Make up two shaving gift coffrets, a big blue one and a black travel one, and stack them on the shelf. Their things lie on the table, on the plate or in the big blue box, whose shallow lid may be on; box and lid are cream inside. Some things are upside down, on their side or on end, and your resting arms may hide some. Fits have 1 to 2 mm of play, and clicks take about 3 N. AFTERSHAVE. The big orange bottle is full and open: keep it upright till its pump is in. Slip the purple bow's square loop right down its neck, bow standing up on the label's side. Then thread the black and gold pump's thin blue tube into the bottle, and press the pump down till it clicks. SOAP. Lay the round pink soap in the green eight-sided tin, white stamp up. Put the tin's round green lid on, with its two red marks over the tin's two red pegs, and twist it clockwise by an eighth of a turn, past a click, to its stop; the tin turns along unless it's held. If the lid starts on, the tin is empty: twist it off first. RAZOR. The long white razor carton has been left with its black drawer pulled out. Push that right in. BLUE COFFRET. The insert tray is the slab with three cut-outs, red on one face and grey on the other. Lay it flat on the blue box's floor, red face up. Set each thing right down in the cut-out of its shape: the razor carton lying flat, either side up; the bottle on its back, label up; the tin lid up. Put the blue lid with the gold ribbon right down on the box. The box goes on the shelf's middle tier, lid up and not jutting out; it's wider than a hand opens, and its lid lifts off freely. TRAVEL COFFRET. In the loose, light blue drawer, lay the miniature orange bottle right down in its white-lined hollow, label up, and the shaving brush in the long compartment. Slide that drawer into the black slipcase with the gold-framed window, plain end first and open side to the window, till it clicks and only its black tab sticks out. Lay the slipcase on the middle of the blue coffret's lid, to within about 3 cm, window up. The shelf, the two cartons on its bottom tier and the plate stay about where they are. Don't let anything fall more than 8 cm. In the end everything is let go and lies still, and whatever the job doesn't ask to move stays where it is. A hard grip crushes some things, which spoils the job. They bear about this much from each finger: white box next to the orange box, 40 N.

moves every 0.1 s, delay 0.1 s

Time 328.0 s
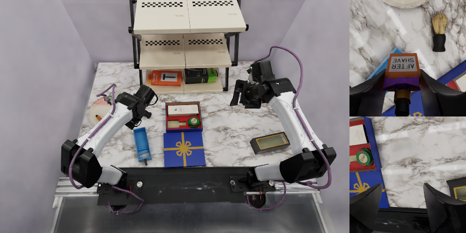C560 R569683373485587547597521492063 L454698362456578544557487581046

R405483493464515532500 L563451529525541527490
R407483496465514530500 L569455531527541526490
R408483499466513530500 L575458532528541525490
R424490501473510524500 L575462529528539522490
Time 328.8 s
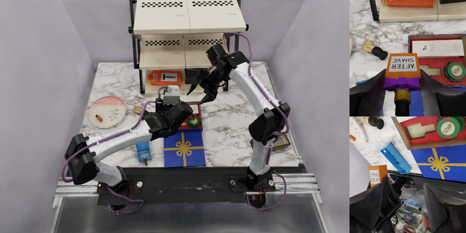C560 R523681379452587509579548462063 L494685370493540591599513502046

R491500493495502503500 L561479511526539517490
R494499493496501503500 L554487509523537515490
R495497494497501503500 L547493507520535514490
R495497494497501503500 L537493505516528510490
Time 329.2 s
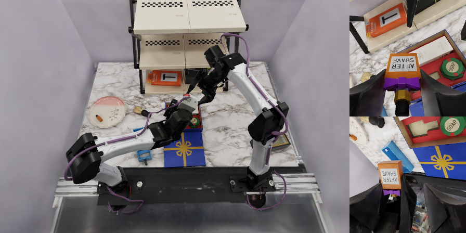C560 R521682379451587508578548459063 L506687372519528594588537472046

R495497494497501503500 L528492504514522506490
R495497494497500503500 L521489504511515500490
R496498494498500502500 L514488504508509497490
R497498495 L511486505507505495490
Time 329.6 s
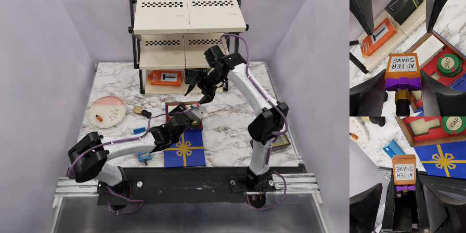C560 R521682378450586507577548458063 L512691372535525590575551457046

R499498497 L510485504506503493490
R500496498 L509486504505502493490
R501496500 L508488503504502493490
R501496500 L508488503504501493490
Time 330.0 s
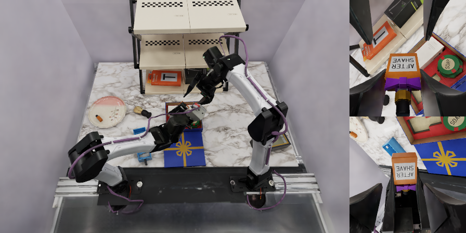C560 R520683377449586505577548457063 L513690372537524590573552456046

R501496500 L507489503504501493490
R501496500 L506489503504501493490
R501496500 L504491502503500495490
R501496500 L502493501502500496490
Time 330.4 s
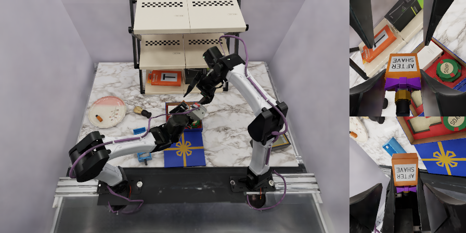C560 R520683377449586505577548457063 L514689373538521590575551457046

R501496500 L501495501
R501497500 L501498500
hold
hold
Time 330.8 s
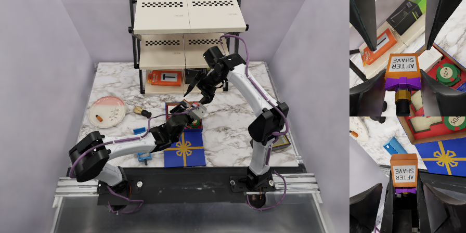C560 R520682377449586506577549458063 L514687373539518591576549458046

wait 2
R497503504501500501500
R493505506503500501500
R489513506
R486522503501499500500
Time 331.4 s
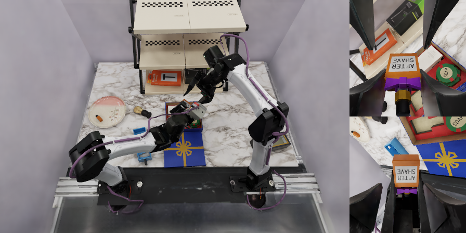C560 R519682378448585507576550459063 L514687373539518591576549458046

R487525500499499499500
R489523499498500499500
R493518501
R496515501498501498500
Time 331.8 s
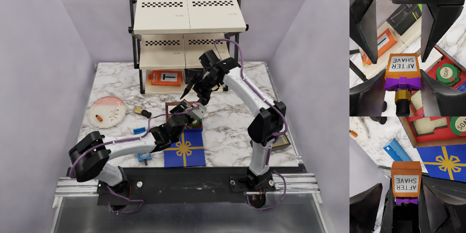C560 R516687377447585506577550460063 L514687373539518591576549458046

R497511501
R498509501
R498509501
R499509501
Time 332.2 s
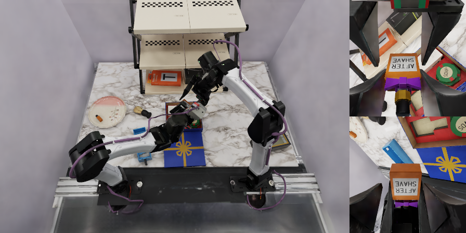C560 R515688377447585506577550460063 L514687373538518591576549458046

R499509501
R499509501
R499509501
R500508501
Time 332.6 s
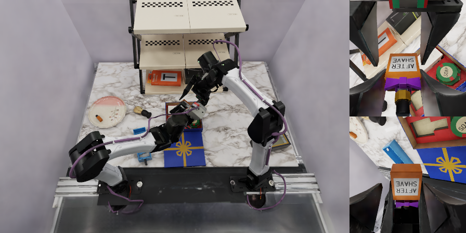C560 R515688377448585506577550460063 L514687373538518590576550458046

R500508501
R500507501
R500507501
R500506501
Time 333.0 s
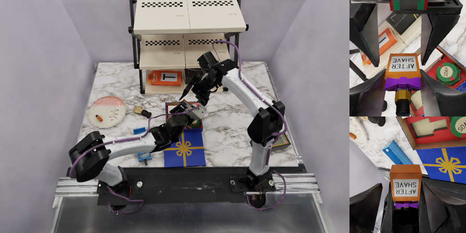C560 R515688377448585506577549459063 L514687373538518590576550458046

R500505500
R500503500
hold
hold
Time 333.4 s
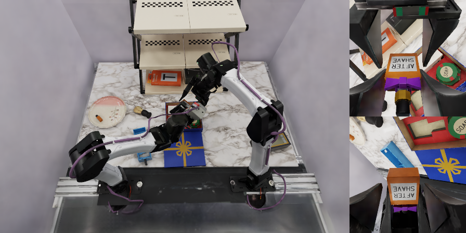C560 R515690377449586505577548459063 L514687373538518590576550458046

hold
R500499500500500500467
R500499500500500500467
R500499500500500500476
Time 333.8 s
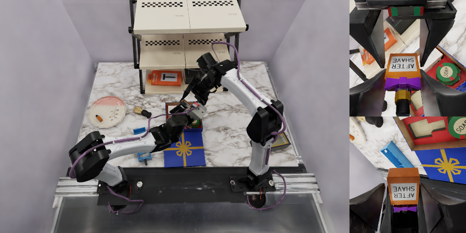C560 R515690377449586505577548459050 L514687373538518591576550458046

R500499500500500501486
R500499500500499501486
R500499500500499501486
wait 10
R498499499
hold
hold
hold
L501499500500500500514
L501499500500500500511
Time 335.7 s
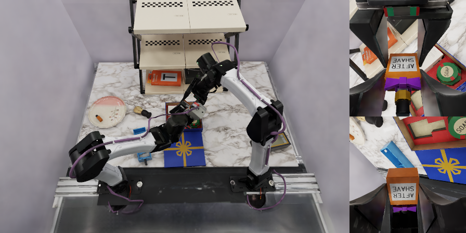C560 R515690377449586505577548459046 L514687373538518591576550458046

L500499500500500500510
R501499501 L499500500
R502498502 L494501495499498501500
R502498502 L490502489498497502500
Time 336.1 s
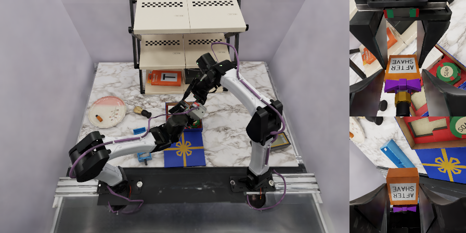C560 R514690377448585503577549460046 L514687373538518591576550458057

R501498501 L484502476498497502500
L477500465497497502500
R502500501501501498490 L472501462496496501500
R504501501502500498490 L467507467495495502500
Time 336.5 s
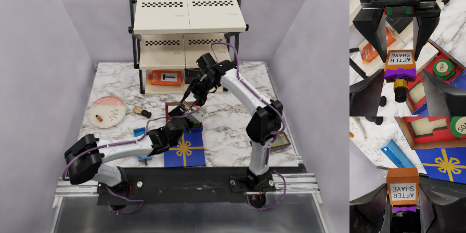C560 R514690377448585503577549460046 L513685367540518590576548456057

R506504499506491494490 L460517476492491504500
R508507498511483490490 L454527481489489506500
R504509499517471487490 L440532479484487506500
R499511499521463485490 L429534476481485506500
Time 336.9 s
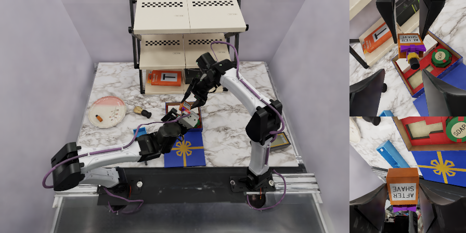C560 R515691377451587504582548468046 L506683359537521590579543457057

R495514499522458483490 L420530474479485504500
R496516499522456482490 L416527474477485502500
R497517501522455482490 L417522481477485500500
R498518503522454481490 L421517486477487497500
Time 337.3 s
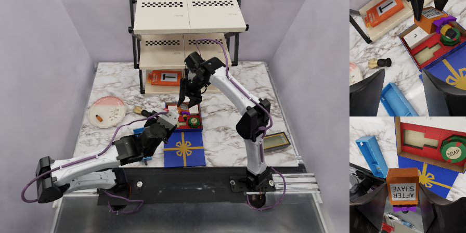C560 R511694377459591506591540512046 L486684353529533590586531460057

R498519504523453481490 L432512493479488496500
R496520505523452481490 L442508497481490495500
R496521506522452481490 L455510500482493496500
R494520509522453481490 L464512502483496497500
